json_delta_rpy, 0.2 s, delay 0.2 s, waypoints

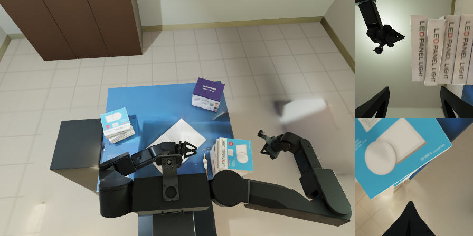R 207 -480 312, 6 34 -94, 71 -67 -20, 0. L 267 -135 249, -16 -99 2, 1 -2 -100, 63. Camera -139 -20 1330, 50 -3 -87, -7 -100 -1

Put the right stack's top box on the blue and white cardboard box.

{"right": {"position": {"x": 0.7, "y": -0.5, "z": 0.7}, "rotation": {"roll": -0.4, "pitch": 0.5, "yaw": 0.5}}, "left": {"position": {"x": -5.2, "y": -30.4, "z": -6.1}, "rotation": {"roll": 0.9, "pitch": 0.1, "yaw": 0.1}, "grip": 0.64}}
